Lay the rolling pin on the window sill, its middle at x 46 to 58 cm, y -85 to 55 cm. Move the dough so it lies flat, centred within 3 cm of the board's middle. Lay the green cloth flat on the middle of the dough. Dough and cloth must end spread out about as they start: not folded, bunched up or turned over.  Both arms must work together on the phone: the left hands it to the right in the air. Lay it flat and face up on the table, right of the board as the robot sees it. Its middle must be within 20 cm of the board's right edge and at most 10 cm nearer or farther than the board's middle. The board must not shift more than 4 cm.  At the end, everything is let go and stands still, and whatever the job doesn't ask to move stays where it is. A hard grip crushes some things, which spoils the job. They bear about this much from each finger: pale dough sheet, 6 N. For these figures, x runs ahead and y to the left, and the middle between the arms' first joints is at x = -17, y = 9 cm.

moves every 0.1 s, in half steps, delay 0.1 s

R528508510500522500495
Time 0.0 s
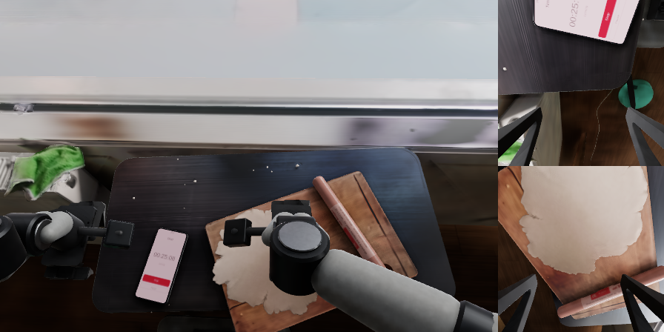C564 R516652281502600501506499600089e566564225 L422654282499600497497497400089e365564235

R552518521500542500495
R580528530500556500490
R584534525498562501493
R588536524498564501490
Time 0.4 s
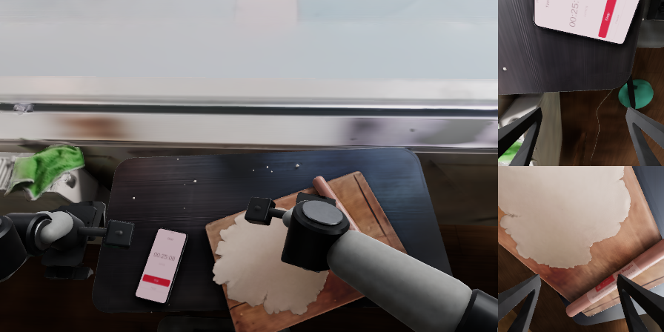C564 R529654288501600502541498591077e567567225 L422654282499600497497497400089e365564235

R585536523496564502494e502526510
R585538523496564502490e501528513
R582530531498564501493
R563524532501552502492
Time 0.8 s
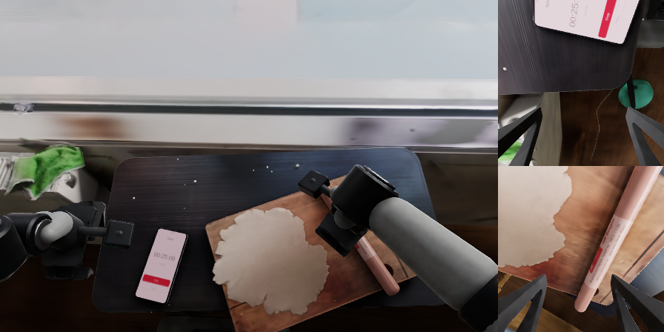C564 R547659294501600501578499563064e568572226 L422654282499600497497497400089e365564235

R554532516498544501500
R524524505497524503500
R504514500499508503500
R493506499
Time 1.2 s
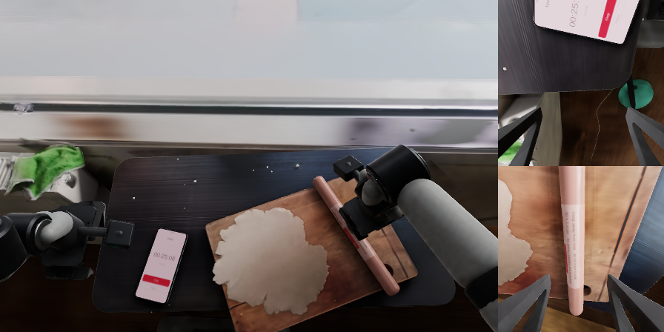C564 R555662296501600500589499546060e568577228 L422654282499600497497497400089e365564235

R494506500
R496504502
R496504502
R496502502
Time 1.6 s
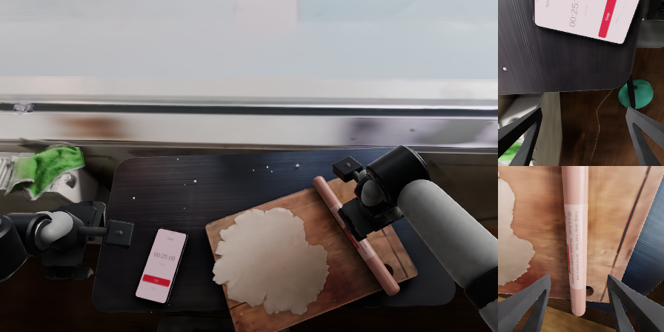C564 R555663296500600500589500546060e568577228 L422654282499600497497497400089e365564235

hold
hold
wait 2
R498524501
R496548502500498500500
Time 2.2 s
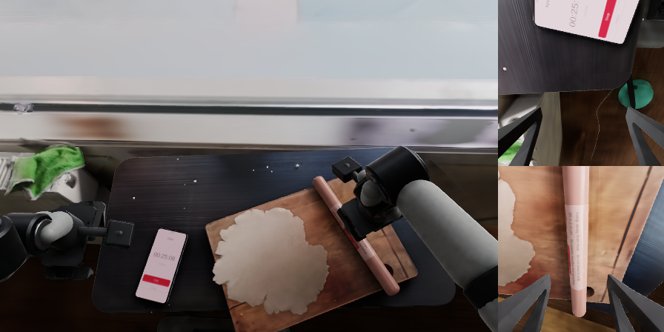C564 R554664296500600500589500546060e567579229 L422654282499600497497497400089e365564235

R498566501
R500566496
R498554496
R500544496
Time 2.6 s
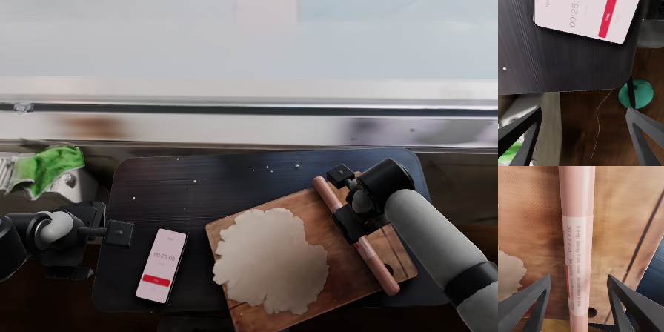C564 R553675297500600500589500546060e566584230 L422654282499600497497497400089e365564235

R504524498
R503510497e498494505
R504504498e498490505
R506496504
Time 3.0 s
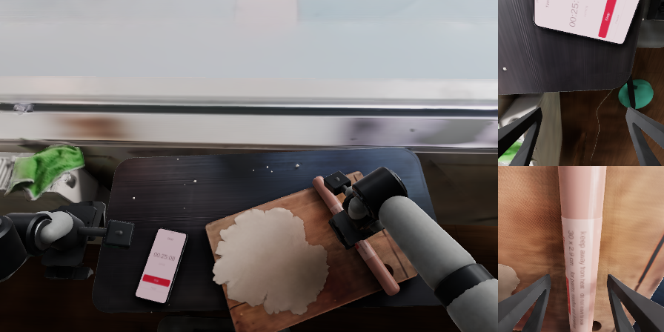C564 R553679295500600498588501547060e565586231 L422654282499600497497497400089e365564235

R504492509
R504496505
R503498503
R503498503
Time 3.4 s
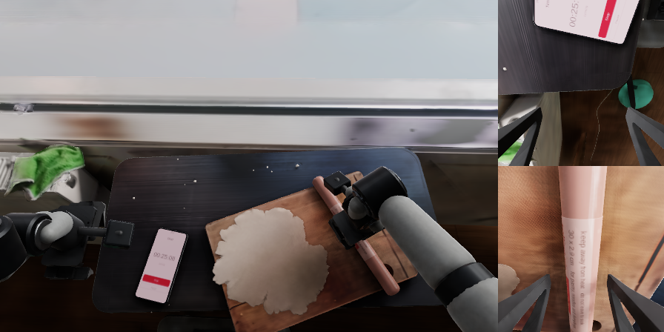C564 R553679296500600499588500547060e565586231 L422654282499600497497497400089e365564235

hold
hold
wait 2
R500500500500498500492
R500500500500498500492
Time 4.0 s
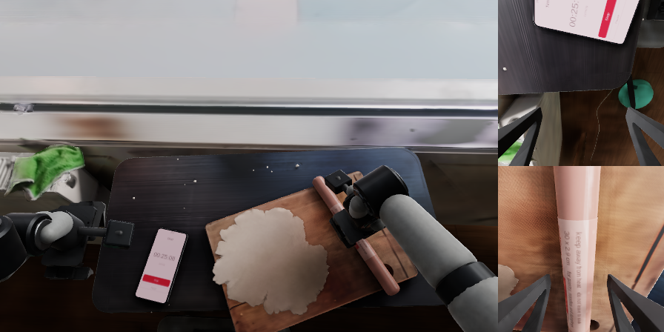C564 R553678297500600500588500547056e565586231 L422654282499600497497497400089e365564235

R501502497499500498485
R501502497499500498485
R499502498498500501485
R499502498498500501485
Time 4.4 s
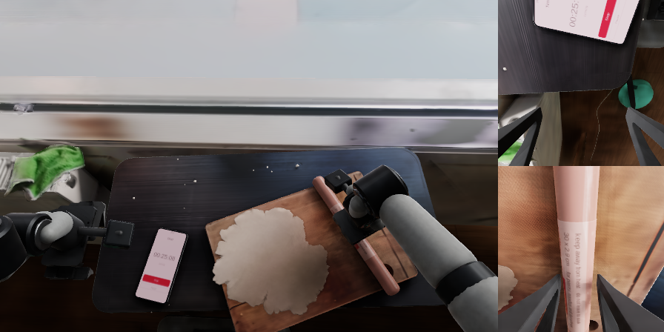C564 R553678297500600500588500547033e565585231 L422654282499600497497497400089e365564235

R499500498500500500485
R501500497500500500485
R501500497500500500492
R498500501500500500492
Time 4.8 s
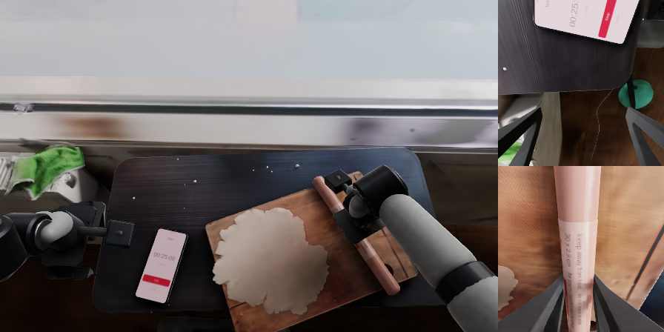C564 R553678297500600500588500547028e565585231 L422654282499600497497497400089e365564235

R496464502500498500492
R499430503
R481426549508478494490
R470444595518460490490
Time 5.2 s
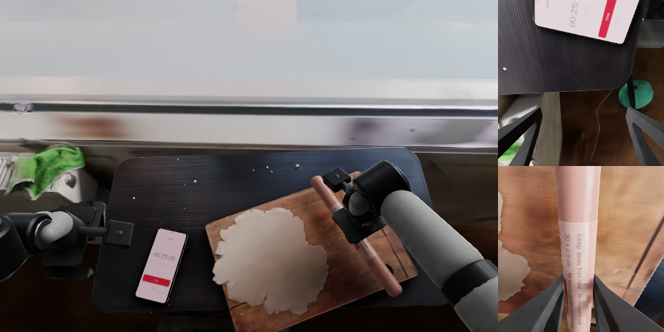C564 R553670299503600500586498552028e564582233 L422654282499600497497497400089e365564235

R441474618522448491490
R432492628522444491490
R436496631523444488490
R434492634523444488490
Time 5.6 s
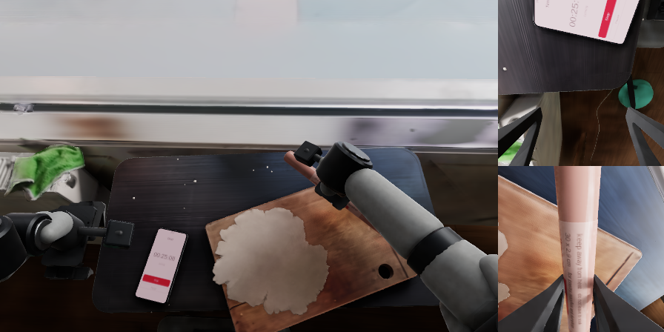C564 R542669322508598516559482579028e558582242 L422654282499600497497497400089e365564235

R433492630521442489490
R435494629521442489490
R438502621520446490490
R440508616518450490490
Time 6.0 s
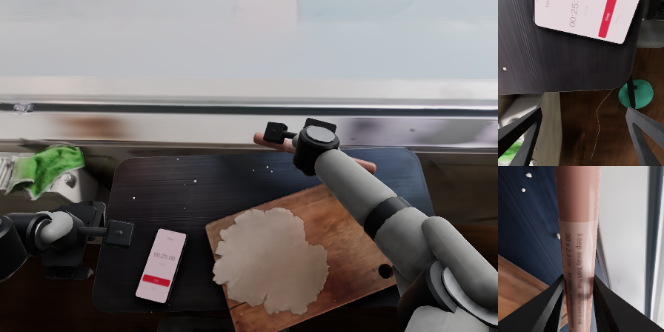C564 R531670347506594533521466592028e546586253 L422654282499600497497497400089e365564235

R455522599513468495490
R469540580508482499490
R477560555503490501490
R480552541
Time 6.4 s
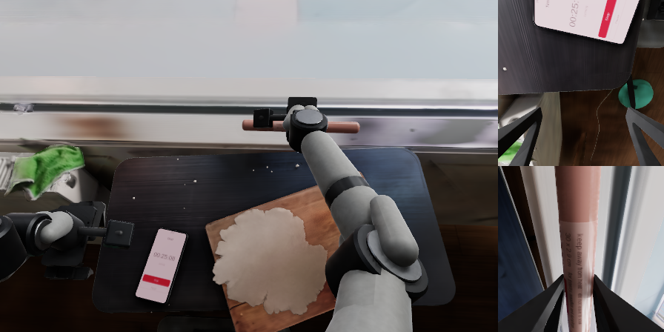C564 R529676365504591541505459591028e531592263 L422654282499600497497497400089e365564235

R474540520
R468536502497496503490e470542502
R476538495497496503490
R490524496
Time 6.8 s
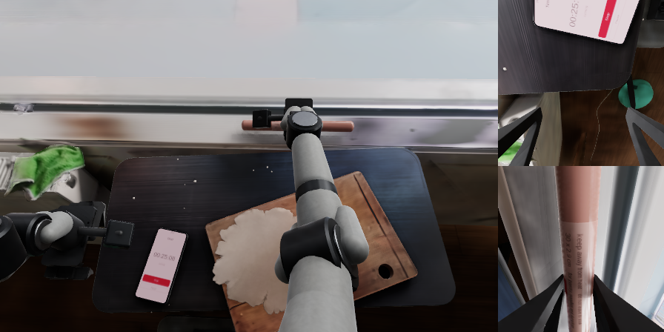C564 R527683368503591541505459591028e521598266 L422654282499600497497497400089e365564235

R492504501
R490498502
R492498501
R494498502
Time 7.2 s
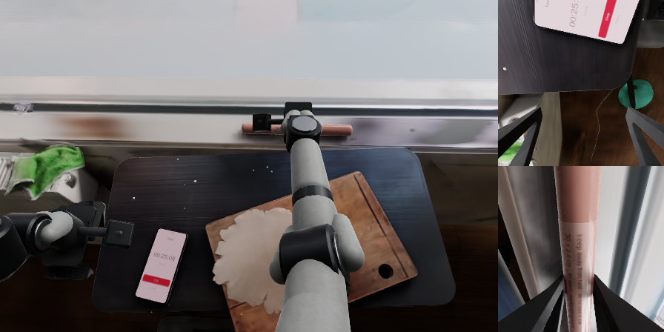C564 R527683368503591541505459591028e520601266 L422654282499600497497497400089e365564235

R496500502
R496498502
R496498502
hold
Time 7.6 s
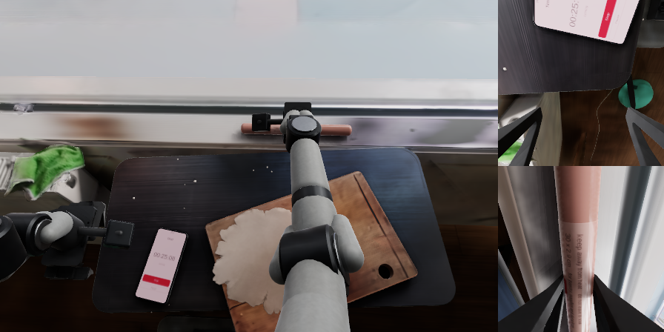C564 R526683368503591541504459591028e520601266 L422654282499600497497497400089e365564235

hold
hold
R498496501500500500514
R498494501500500500511
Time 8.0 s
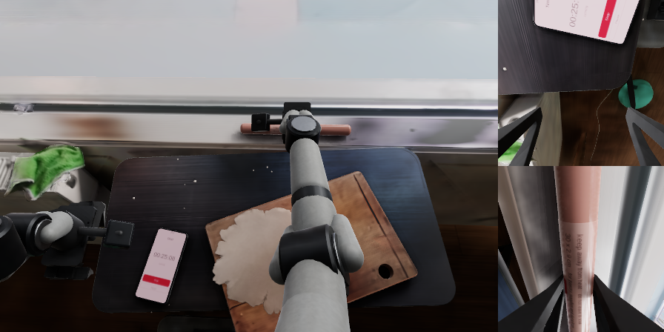C564 R525683368502591541504459591030e520601266 L422654282499600497497497400089e365564235

R504494500499502498508
R509496501
R498480496500500500500
R506476484497502499500
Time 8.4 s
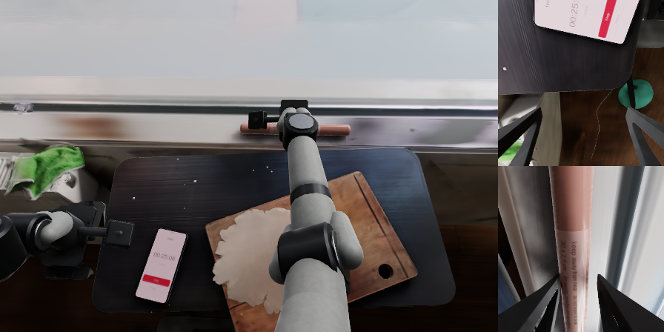C564 R521682368500592540503460592038e522597266 L422654282499600497497497400089e365564235

R532448482500504496500
R549432462501490491500
R544430440499470487500e620432450
R545450431496458486500e608446446
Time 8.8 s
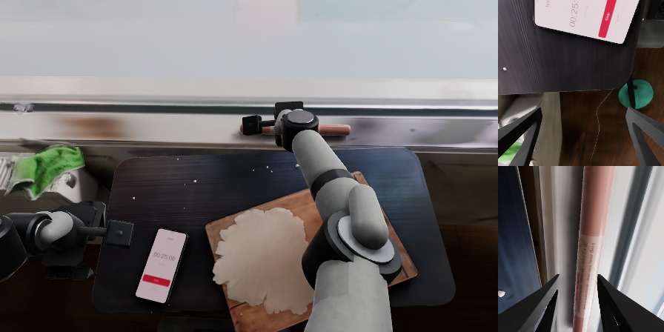C564 R520672359497592539489461591038e532586262 L422654282499600497497497400089e365564235

R552480422491452484500
R544500412489448483500
R530496416492446486500
R525486425495444487500
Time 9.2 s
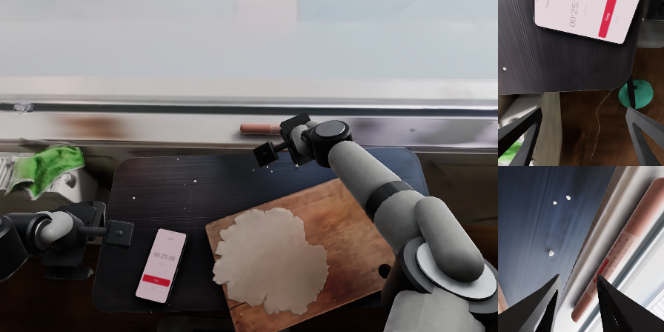C564 R524670343492595530452469582038e546577254 L422654282499600497497497400089e365564235

R528486428494444485500
R527490424492444486500
R522490424493444488500
R522488424492446486500
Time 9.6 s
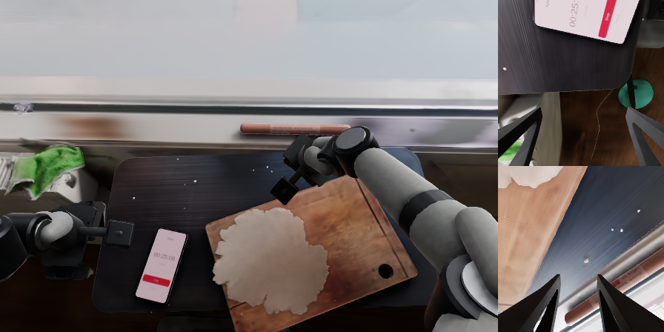C564 R527668327489597521419479555038e551570248 L422654282499600497497497400089e365564235

R521490422492446486500
R520488422493444488500
R521490422493444488500
R521490422493444488500
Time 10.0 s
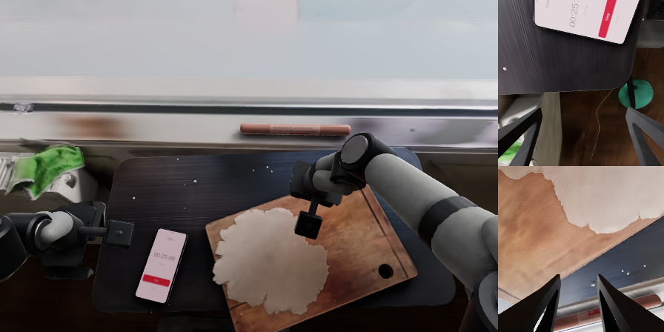C564 R530667310492599511402490517038e553564244 L422654282499600497497497400089e365564235

R518490423493444488500
R518492423491444489500
R517494421491444489500
R515518442494462490500
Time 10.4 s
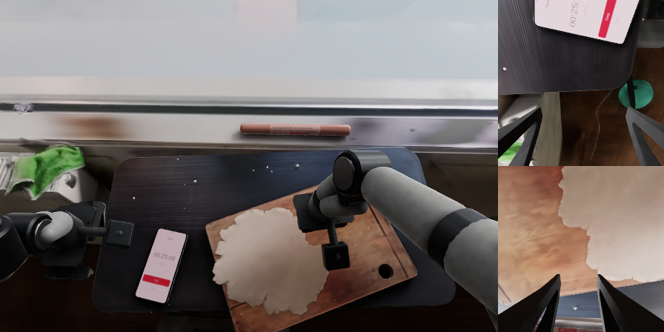C564 R532666295497600503403498475038e555560241 L422654282499600497497497400089e365564235

R512542462495478493500
R508534482497490499500e506522500
R500520489e506514498
hold
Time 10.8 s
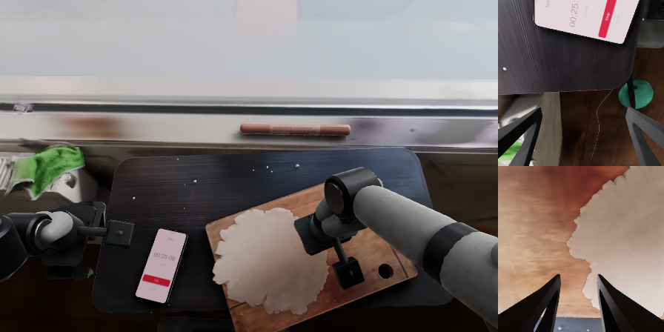C564 R532671290500600500406500465038e555561240 L422654282499600497497497400089e365564235

R506500498
R506500498
R506500498
R504500498
hold
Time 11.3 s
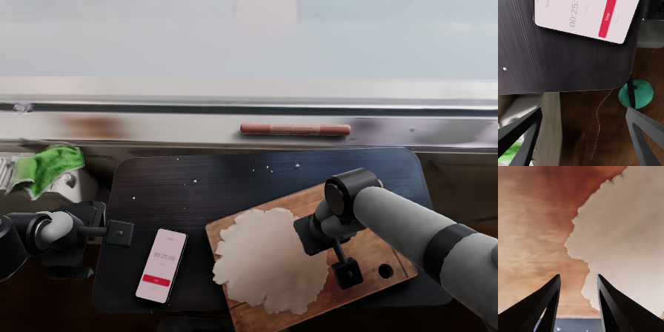C564 R533671290500600500406500465038e556562240 L422654282499600497497497400089e365564235

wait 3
R502514499
R502528499
R501538497
R498538496
R495530498
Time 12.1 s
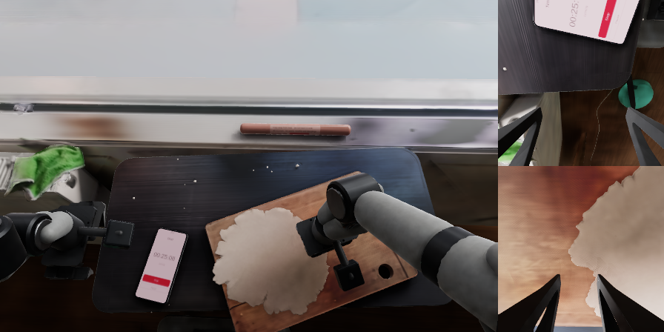C564 R534676289500600500406500466038e556564241 L422654282499600497497497400089e365564235

R497522499
R496514500
R496508500
R496506502
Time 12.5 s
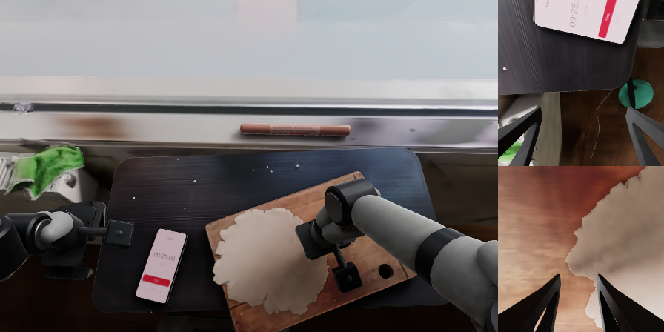C564 R534678289500600500406500466038e555566241 L422654282499600497497497400089e365564235

R496506502
R498506501
R497506499
R498504501
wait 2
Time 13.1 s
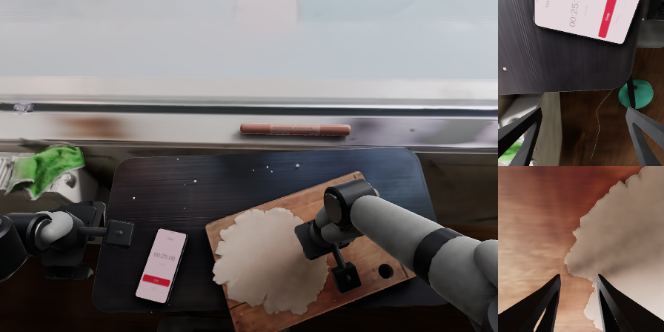C564 R534679289500600500406500465038e555566242 L422654282499600497497497400089e365564235

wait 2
R497502499
R494502500
R496502500502500499495
R498500501502500499495
R499500498500500500495
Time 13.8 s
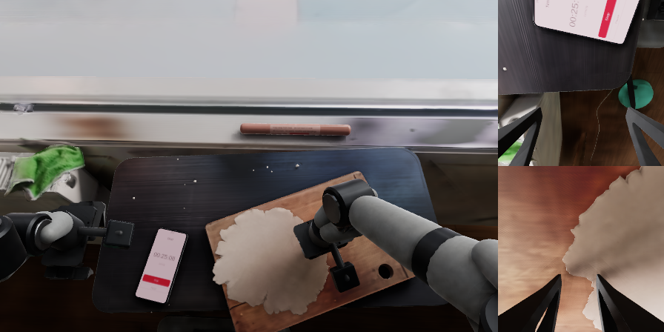C564 R533679290500600501406500465033e555566242 L422654282499600497497497400089e365564235

R497498499500500500495
R498498496497500499495
R498500496499500498495
R499500498500500500495
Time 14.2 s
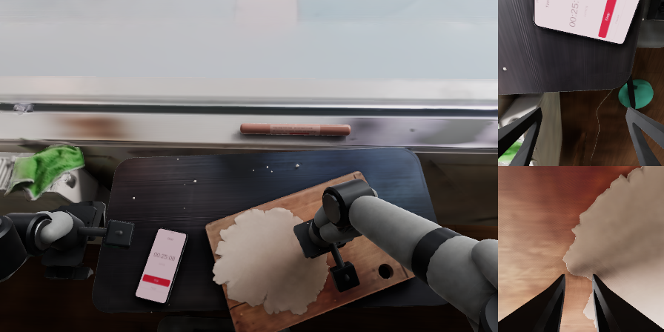C564 R534680290501600501406501466027e555566242 L422654282499600497497497400089e365564235

R497498499501500502495
R499498498500500500495
R498498501500500500495
R500500500500500500495
